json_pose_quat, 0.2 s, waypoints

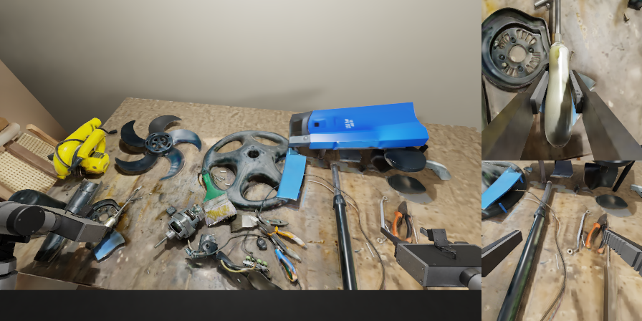R 395 -411 173, 77 -3 -63, -2 -100 2, 92. L 458 429 65, 36 -12 -92, -32 -95 -1, 24. Base. Camera 144 1 731, 66 1 -75, 0 -100 -1
{"right": {"position": [0.395, -0.411, 0.173], "rotation": [0.012, 0.903, -0.004, 0.429], "gripper": 0.092}, "left": {"position": [0.458, 0.429, 0.065], "rotation": [0.028, 0.968, -0.161, 0.193], "gripper": 0.024}, "base": [0.000, 0.000, 0.000]}

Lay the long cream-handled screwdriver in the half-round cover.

{"right": {"position": [0.395, -0.412, 0.173]}, "left": {"position": [0.462, 0.532, 0.068], "rotation": [0.017, 0.974, -0.126, 0.189], "gripper": 0.000}}
